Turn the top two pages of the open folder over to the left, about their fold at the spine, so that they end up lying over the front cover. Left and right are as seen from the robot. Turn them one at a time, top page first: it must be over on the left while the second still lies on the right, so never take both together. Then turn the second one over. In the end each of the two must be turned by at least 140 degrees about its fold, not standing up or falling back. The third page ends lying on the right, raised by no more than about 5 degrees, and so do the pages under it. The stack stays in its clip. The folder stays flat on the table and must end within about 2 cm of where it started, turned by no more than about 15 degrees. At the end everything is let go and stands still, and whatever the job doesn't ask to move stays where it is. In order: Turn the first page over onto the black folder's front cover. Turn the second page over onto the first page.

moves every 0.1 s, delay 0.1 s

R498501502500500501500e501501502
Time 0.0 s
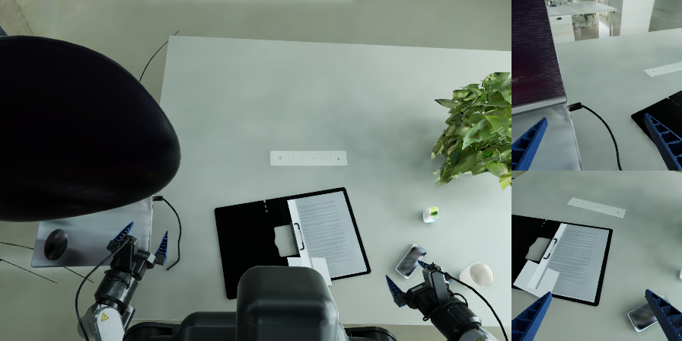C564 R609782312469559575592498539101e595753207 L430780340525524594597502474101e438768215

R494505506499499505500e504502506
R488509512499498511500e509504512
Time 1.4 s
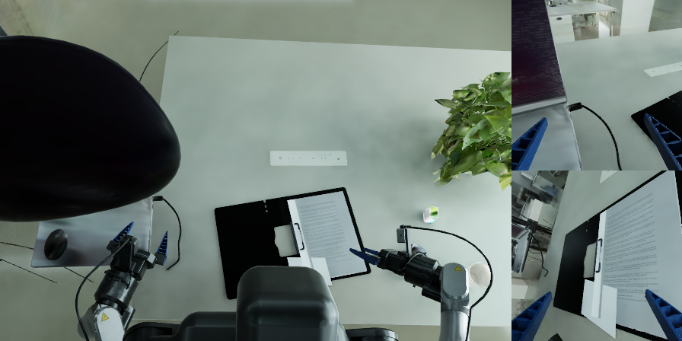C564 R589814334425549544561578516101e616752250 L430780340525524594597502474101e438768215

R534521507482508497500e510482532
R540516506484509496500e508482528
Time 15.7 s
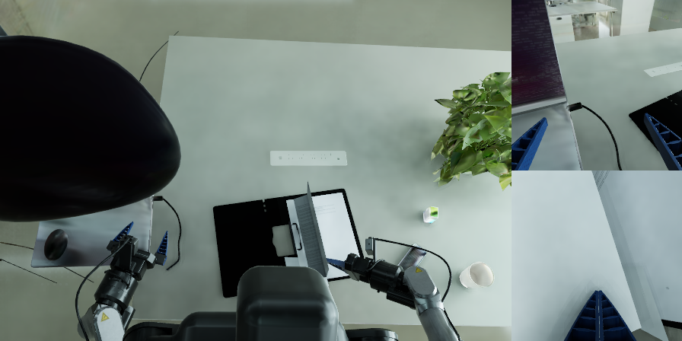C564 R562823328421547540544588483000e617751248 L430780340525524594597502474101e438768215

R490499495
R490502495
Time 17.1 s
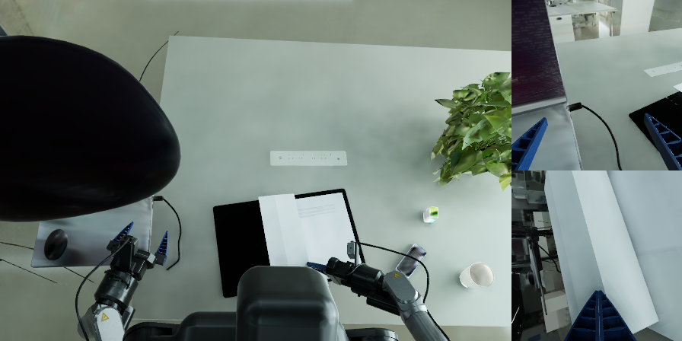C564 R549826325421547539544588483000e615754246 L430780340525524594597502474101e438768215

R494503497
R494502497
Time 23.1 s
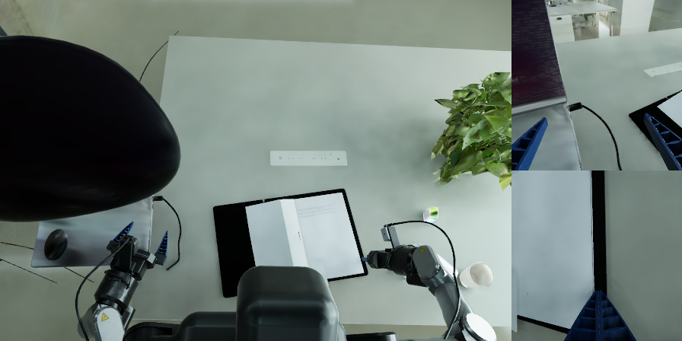C564 R599841333456585528590542515000e622743262 L430780340525524594597502474101e438768215

R500505499
R500504499
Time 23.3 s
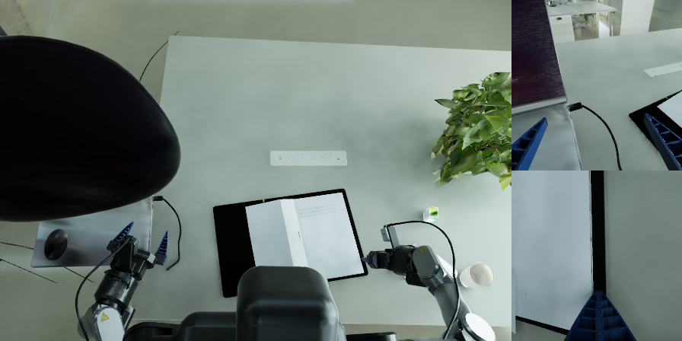C564 R599841333456585528590542515000e621743262 L430780340525524594597502474101e438768215

R500502499
R500502498
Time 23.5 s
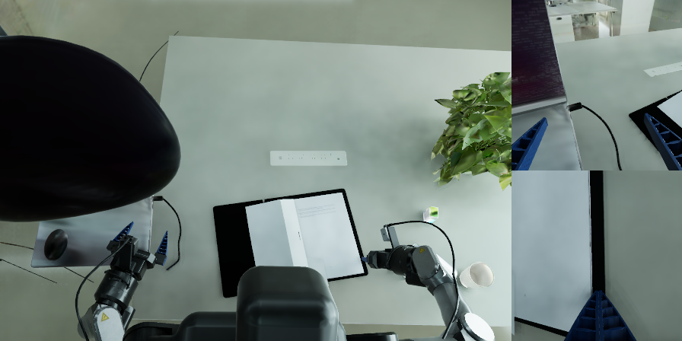C564 R599842334456585528590542515000e621743262 L430780340525524594597502474101e438768215

R500502498
R500502498
R500502498
R500502498
R500502498
R500502498
R500502498
R500502498
R500502498
R500502498
R500502498
R497501497
R495501496
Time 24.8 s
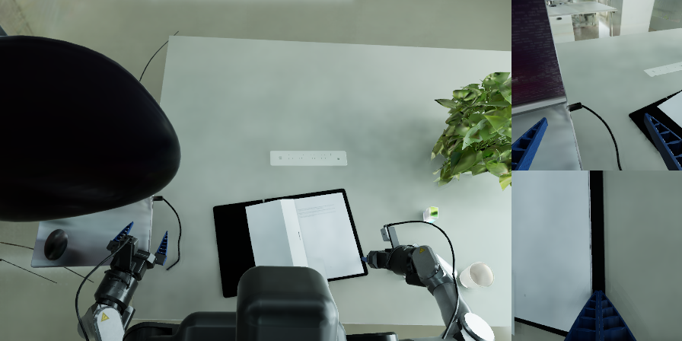C564 R599842334456585528590542515000e621743262 L430780340525524594597502474101e438768215

R496501495
R498501496
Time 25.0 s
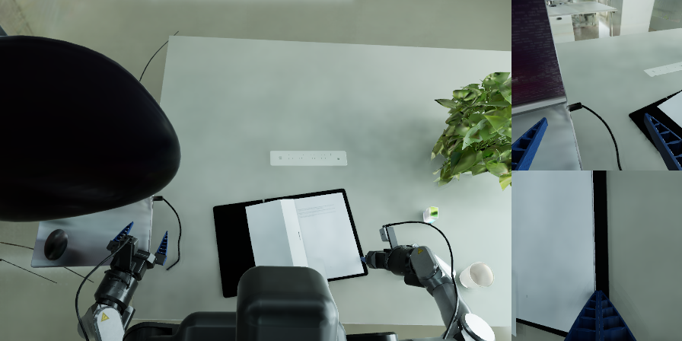C564 R598842333456585528590542515000e621743262 L430780340525524594597502474101e438768215

R499501497
R499501497
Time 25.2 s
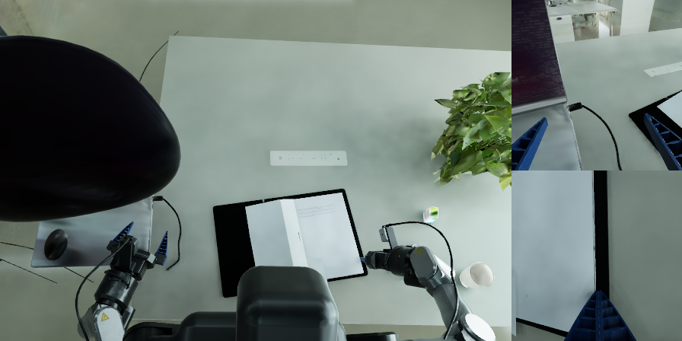C564 R598842333456585528590542515000e622743261 L430780340525524594597502474101e438768215

R499499497
R499497497
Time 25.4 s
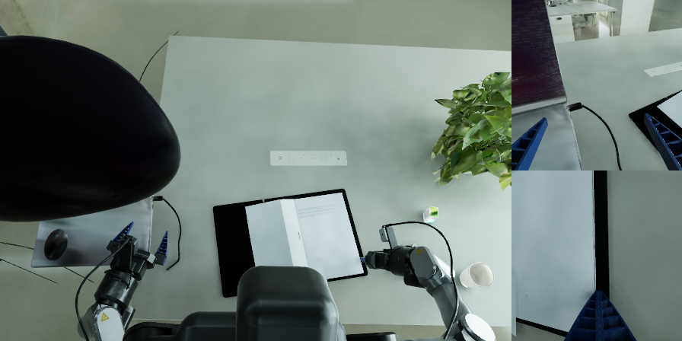C564 R598842333456585528590542515000e622743261 L430780340525524594597502474101e438768215

R499493499
R498490500
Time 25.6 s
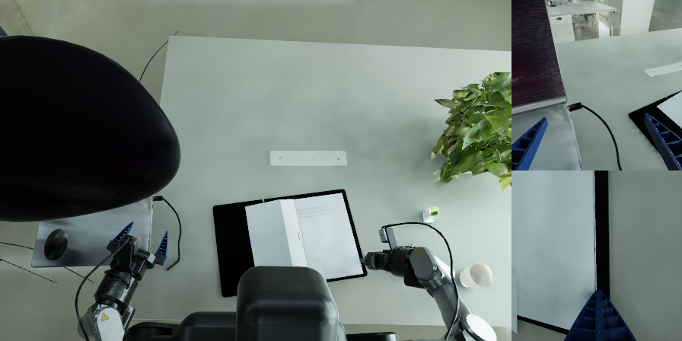C564 R597841332456585527590542514000e622742261 L430780340525524594597502474101e438768215

R496488500
R496487500
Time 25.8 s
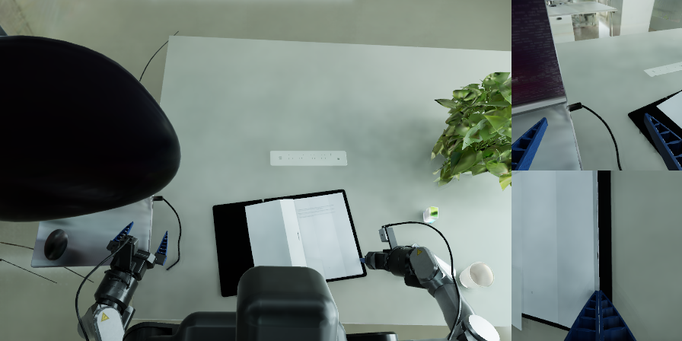C564 R597839332456585527590542514000e623740260 L430780340525524594597502474101e438768215

R495487500
R494487501
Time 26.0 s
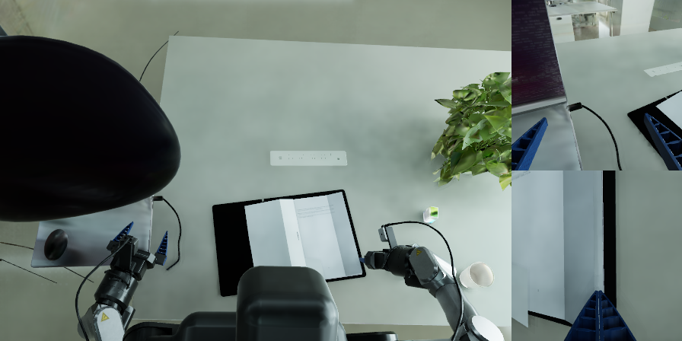C564 R596837332456585527590542514000e624739260 L430780340525524594597502474101e438768215

R492487500
R492488500
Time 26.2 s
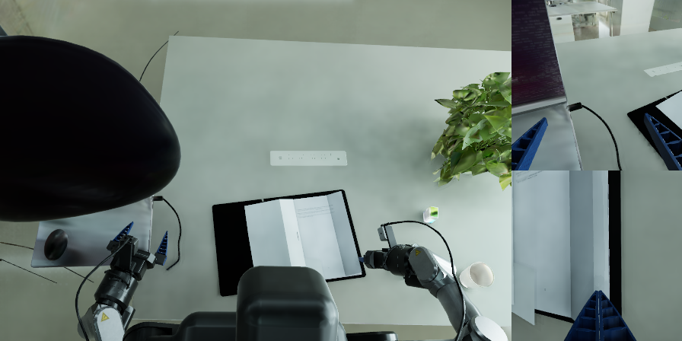C564 R594834332456585528590542514000e625736259 L430780340525524594597502474101e438768215

R492491499
R491493499
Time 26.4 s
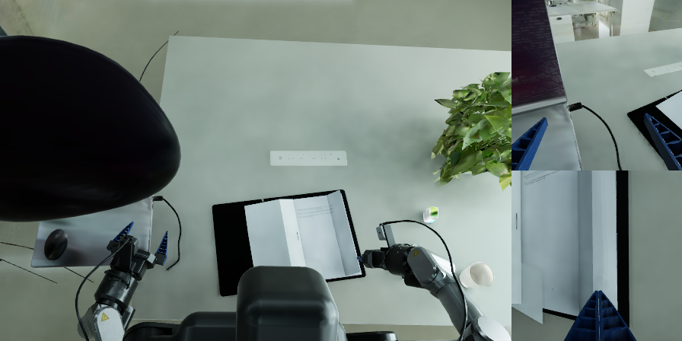C564 R592832332456585528590542514000e626735259 L430780340525524594597502474101e438768215

R494496499
R498498500
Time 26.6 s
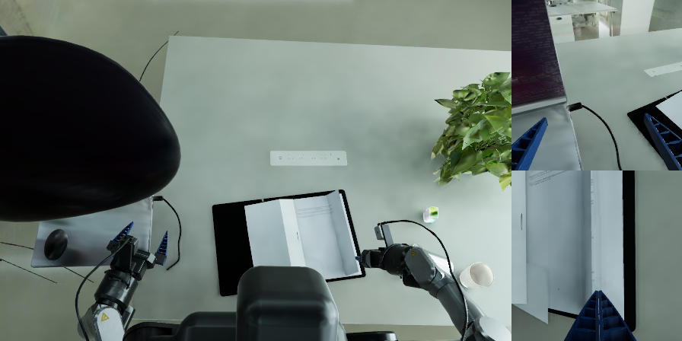C564 R590831331456585528590542515000e626734259 L430780340525524594597502474101e438768215

hold
hold
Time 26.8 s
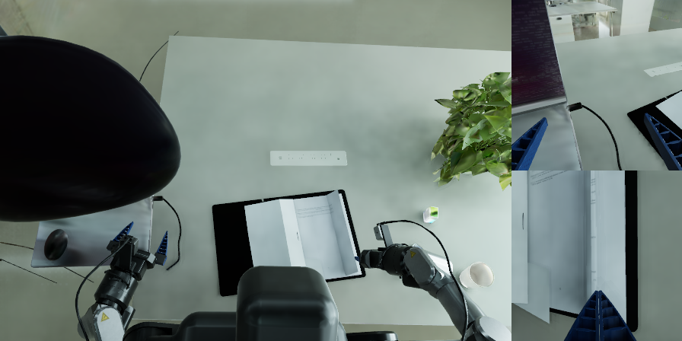C564 R590831331456585527590542515000e626734259 L430780340525524594597502474101e438768215

hold
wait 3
R497501500500501505500
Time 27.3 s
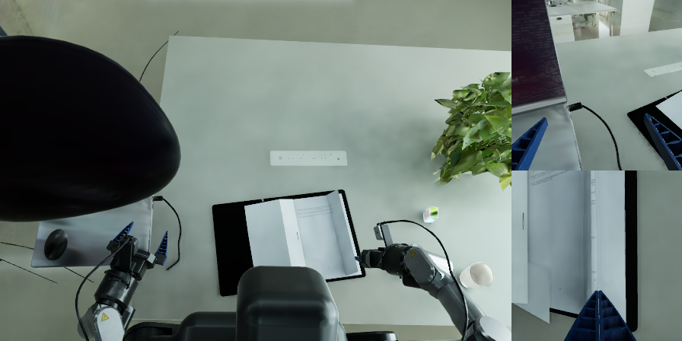C564 R591831331456585528590542515000e626734259 L430780340525524594597502474101e438768215

R495502499500502509500
R494505498500504513500
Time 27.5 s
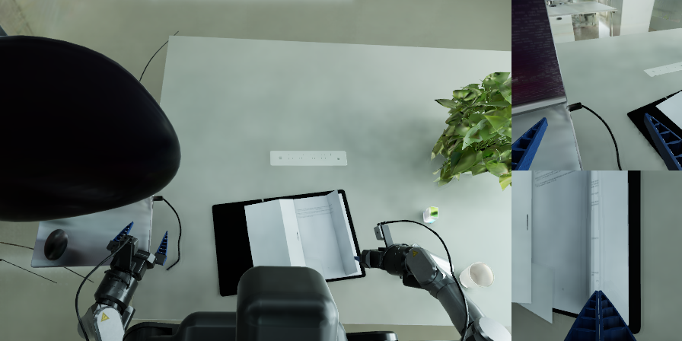C564 R590831331452583528588546515000e626736258 L430780340525524594597502474101e438768215

R492506499501505516500
R494508499500504518500
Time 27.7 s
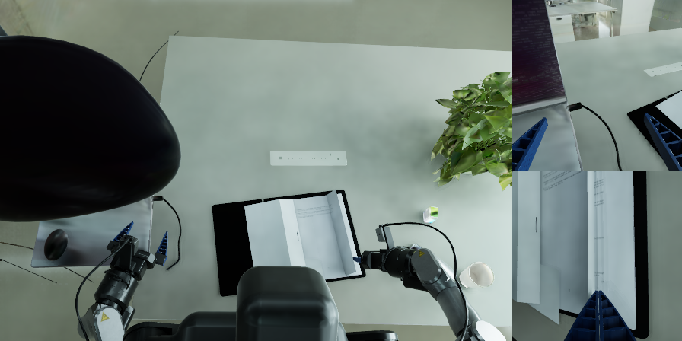C564 R588832331444577530583554513000e624740257 L430780340525524594597502474101e438768215

R497507500500503518500
R498506503501504518500
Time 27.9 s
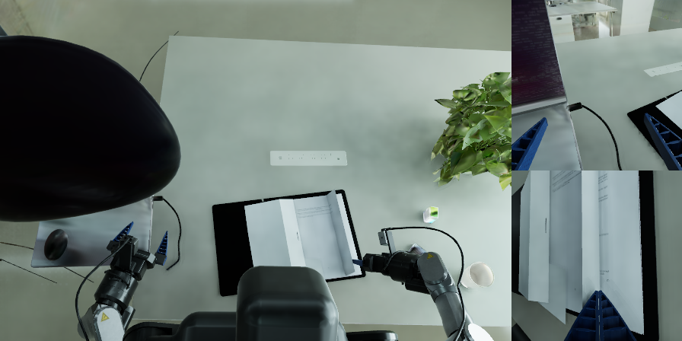C564 R587834330433567531573567512000e619748258 L430780340525524594597502474101e438768215

R497507504501504518500
R496510504500508512500
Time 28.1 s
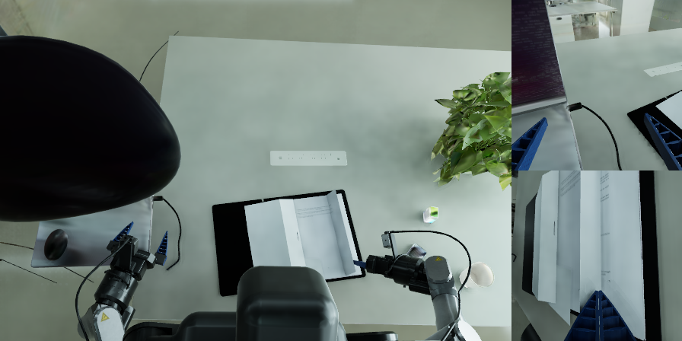C564 R586836329425558533564576511000e615753262 L430780340525524594597502474101e438768215

R495511506500511506500
R496513500500510503500
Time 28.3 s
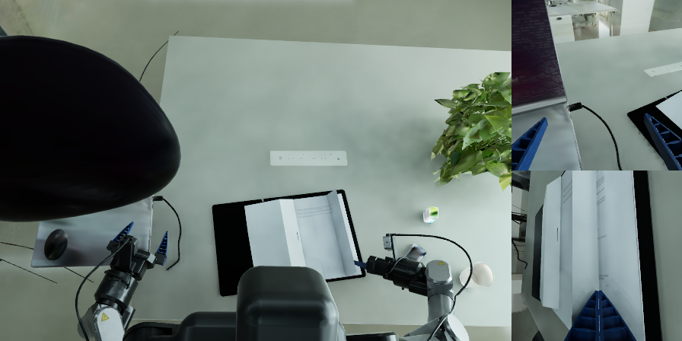C564 R585838331426554539561579507000e611756263 L430780340525524594597502474101e438768215

R491510497500502502500
R486504497500494501500
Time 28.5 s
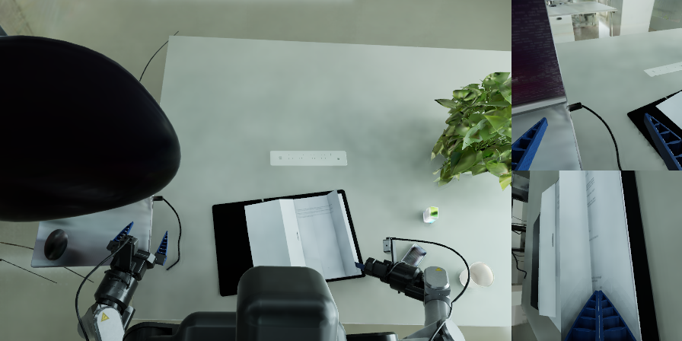C564 R584840330426554541560580505000e610757263 L430780340525524594597502474101e438768215

R487502500500493500500
R487499499499496501500
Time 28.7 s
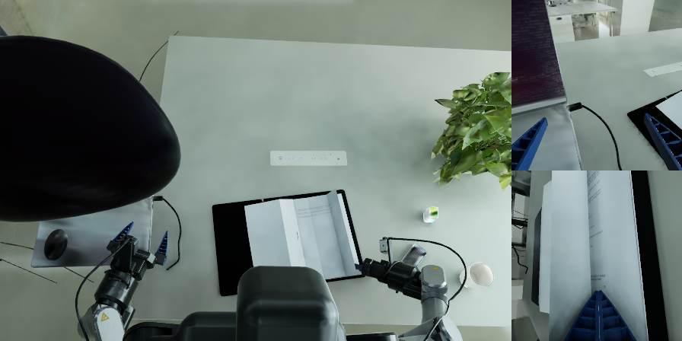C564 R582840330425553538560580507000e609758264 L430780340525524594597502474101e438768215

R486497497497498502500
R485495496496499502500
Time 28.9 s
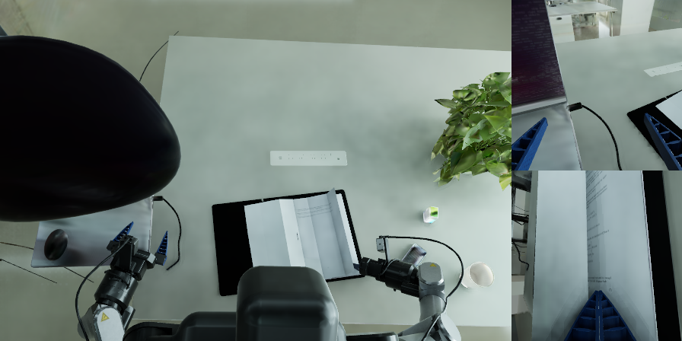C564 R579840330423553535559581507000e609758265 L430780340525524594597502474101e438768215

R492497498
R493495497498497501500
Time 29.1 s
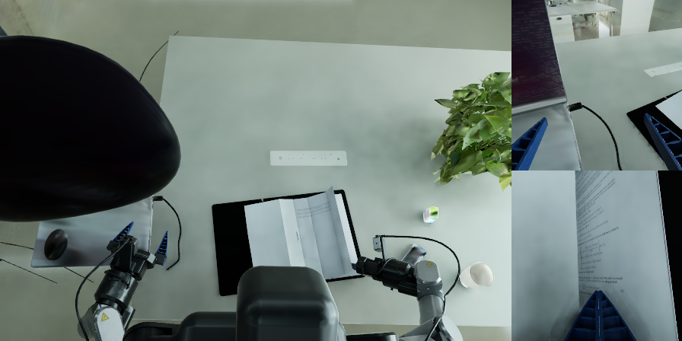C564 R577839330422553534558581505000e610757264 L430780340525524594597502474101e438768215

R491493497496496500500
R489489499496495500500
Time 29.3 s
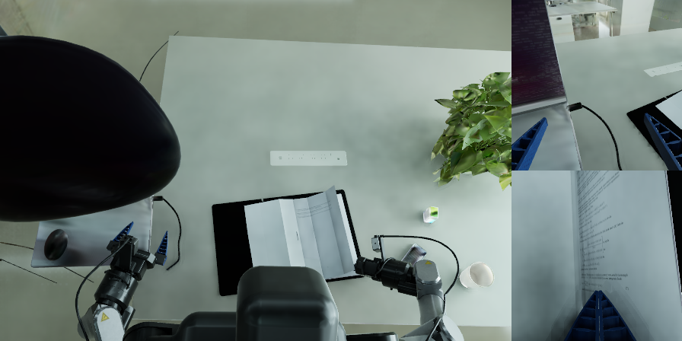C564 R575837329421554530557582504000e611757264 L430780340525524594597502474101e438768215

R493493499498497500500
R493493499500497498500
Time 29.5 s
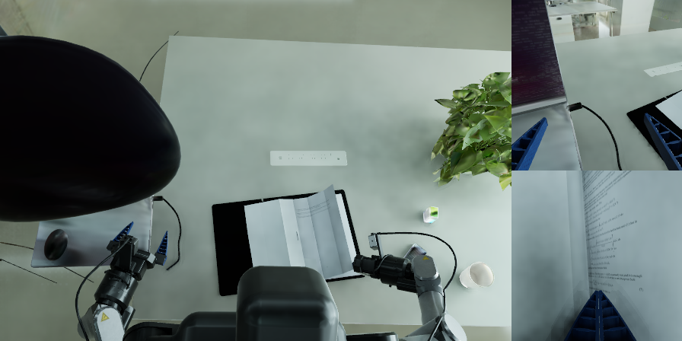C564 R573836329421554527557582504000e612755263 L430780340525524594597502474101e438768215

R492491498501496496500
R491489498502494496500
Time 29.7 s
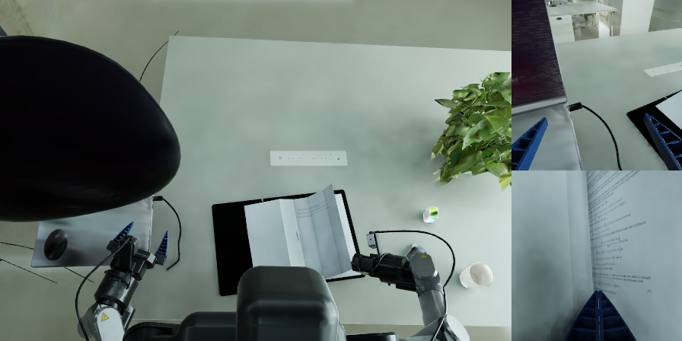C564 R572835329421556526559581505000e613754263 L430780340525524594597502474101e438768215

R494493498501496498500
R494493498501499498500
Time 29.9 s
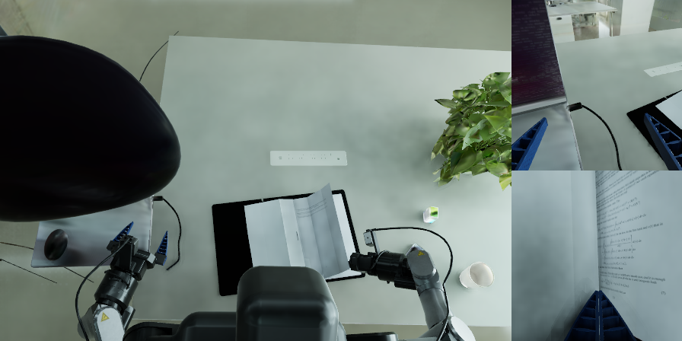C564 R570832329422558524561579509000e615752261 L430780340525524594597502474101e438768215

R492491497500500497500
R491489496500499497500
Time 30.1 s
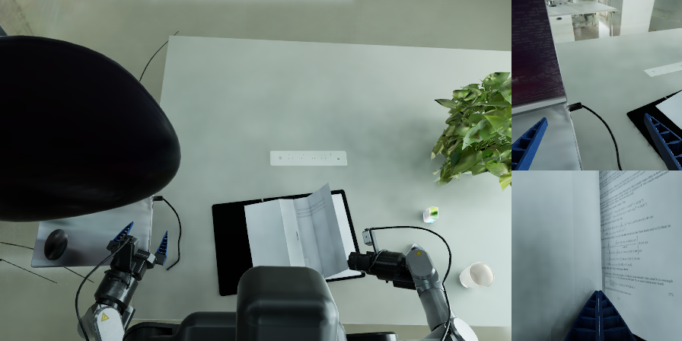C564 R569831329423559524562578508000e616751260 L430780340525524594597502474101e438768215

R494493497
R494494497501499498500
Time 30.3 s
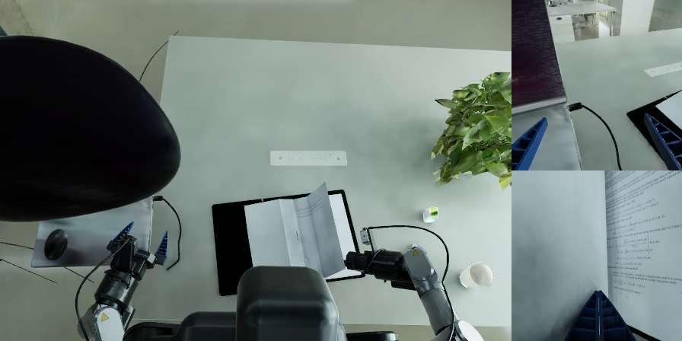C564 R568829328424560524563577509000e618749259 L430780340525524594597502474101e438768215

R491493497501500497500
R489490497500500497500
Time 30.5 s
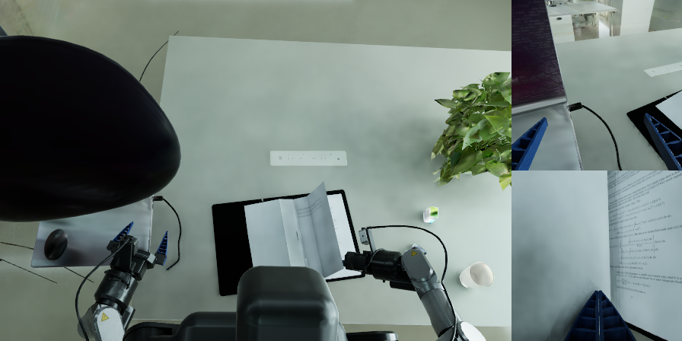C564 R566828328425562524565575509000e619748258 L430780340525524594597502474101e438768215

R493494497
R492496497501499498500
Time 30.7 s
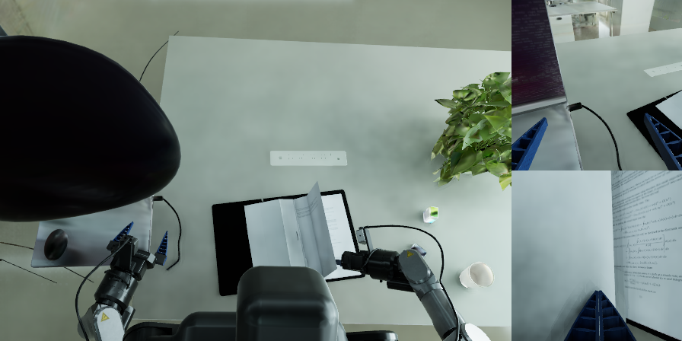C564 R564825328426563524566574509000e621746257 L430780340525524594597502474101e438768215

R489496497
R486494496500499498500
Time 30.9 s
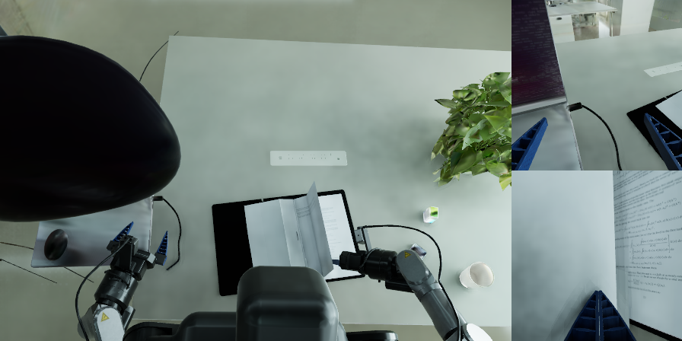C564 R562825327427564525567573510000e622744256 L430780340525524594597502474101e438768215

R492497497e505490503
R491497498501499498500e504492503
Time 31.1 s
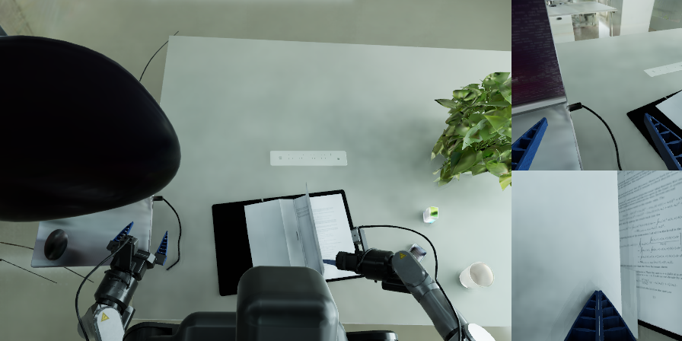C564 R560824327428565524568572509000e622743257 L430780340525524594597502474101e438768215

R488498498
R484497497501500499500
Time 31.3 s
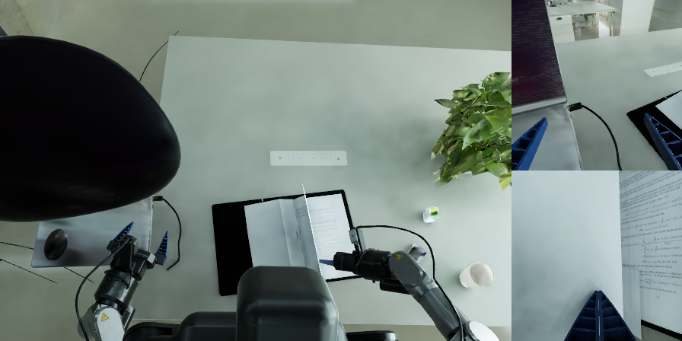C564 R557823327429566525570571510000e623742257 L430780340525524594597502474101e438768215

R490498498
R490500497
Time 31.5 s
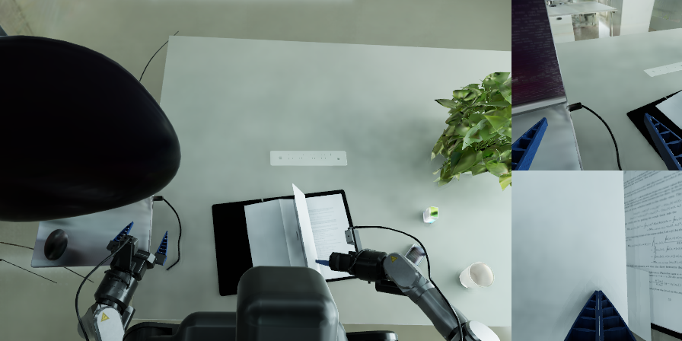C564 R556823326430566525570571510000e623741257 L430780340525524594597502474101e438768215

R488502498
R485502497
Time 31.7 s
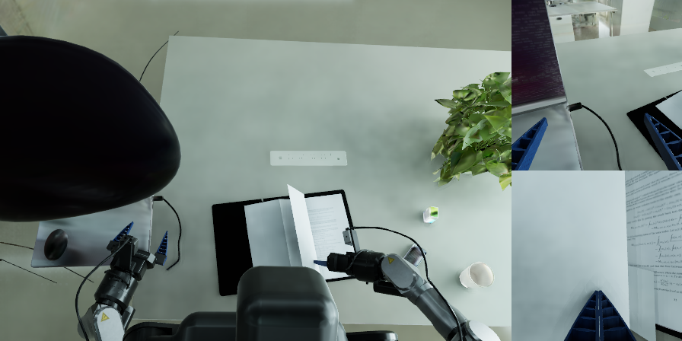C564 R553824326430567525571570510000e623741257 L430780340525524594597502474101e438768215

R489500499
R489501499
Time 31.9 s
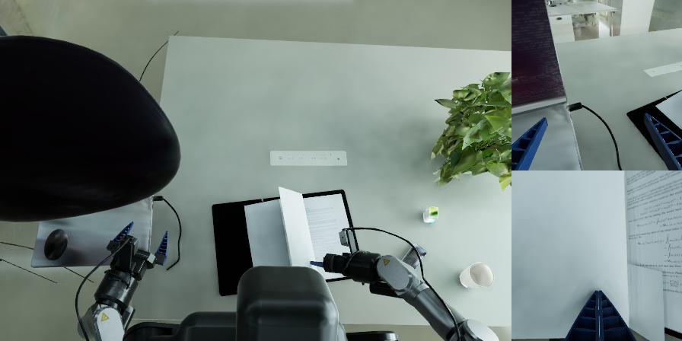C564 R551824325430567525570570510000e623742258 L430780340525524594597502474101e438768215

R487503499
R484504497
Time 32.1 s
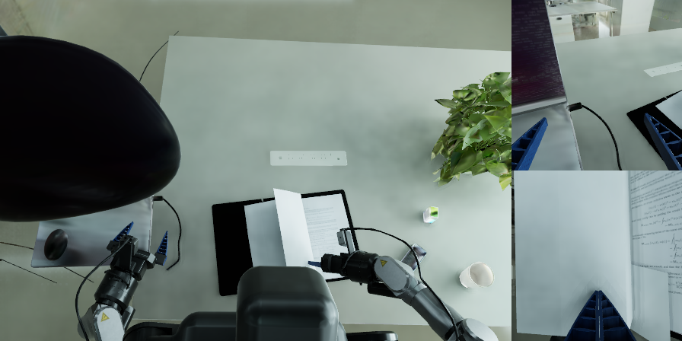C564 R549825325430567525571570510000e622743258 L430780340525524594597502474101e438768215

R489502498
R490502498
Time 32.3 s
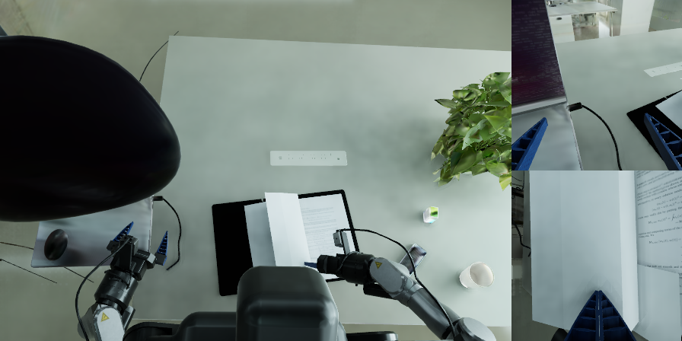C564 R546825325430567525570570510000e622743259 L430780340525524594597502474101e438768215

R488504499
R485505498
